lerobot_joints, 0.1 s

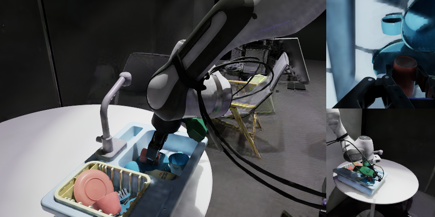R joints 15 29 -15 -120 37 164 -42, 646 -34 63, 31 4 -95, -18 98 -2, 36. Camera 344 479 497, 42 -80 -43, -89 -46 0
{"j1.pos": 14.5, "j2.pos": 29.1, "j3.pos": -15.1, "j4.pos": -120.0, "j5.pos": 37.1, "j6.pos": 164.4, "j7.pos": -42.3, "grip.pos": 43}

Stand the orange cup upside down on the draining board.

{"j1.pos": 15.0, "j2.pos": 28.7, "j3.pos": -15.5, "j4.pos": -120.3, "j5.pos": 36.9, "j6.pos": 164.2, "j7.pos": -41.5, "grip.pos": 0}
